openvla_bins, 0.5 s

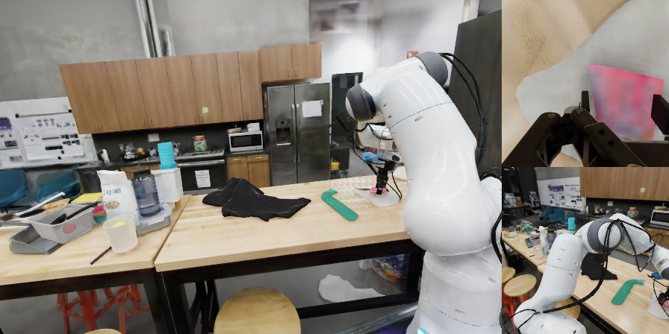R 627 115 985, -6 95 32, 45 -26 85, 61. Camera 451, -9 -96 -25

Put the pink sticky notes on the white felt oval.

131 140 131 129 128 128 59
